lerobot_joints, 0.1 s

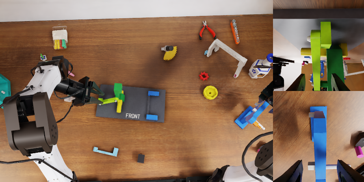R joints -35 97 85 -78 0 16, 251 -427 162, -1 0 -100, -78 -62 1, 43. L joints 4 116 78 -65 48 -71, 331 153 80, -11 -76 -64, 99 -14 0, 32. Camera 33 35 906, 36 -2 -93, -4 -100 1
{"right_j1.pos": -34.8, "right_j2.pos": 97.0, "right_j3.pos": 84.7, "right_j4.pos": -77.6, "right_j5.pos": 0.3, "right_j6.pos": 16.1, "right_grip.pos": 45, "left_j1.pos": 4.2, "left_j2.pos": 116.3, "left_j3.pos": 77.8, "left_j4.pos": -64.8, "left_j5.pos": 47.7, "left_j6.pos": -70.6, "left_grip.pos": 34}

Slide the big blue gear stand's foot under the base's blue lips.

{"right_j1.pos": -34.8, "right_j2.pos": 97.0, "right_j3.pos": 83.4, "right_j4.pos": -76.4, "right_j5.pos": 0.2, "right_j6.pos": 15.9, "right_grip.pos": 45, "left_j1.pos": 4.2, "left_j2.pos": 116.3, "left_j3.pos": 77.8, "left_j4.pos": -64.8, "left_j5.pos": 47.7, "left_j6.pos": -70.6, "left_grip.pos": 35}
